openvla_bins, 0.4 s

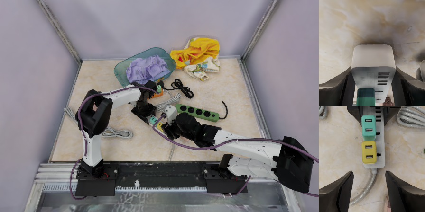R 42 106 797, -61 -15 78, 63 -68 36, 52. L -53 74 927, 4 51 86, 63 -68 37, 49. Camera 857, -3 -49 -87

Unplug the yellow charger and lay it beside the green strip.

128 128 127 128 128 128 151 128 128 128 128 128 128 20
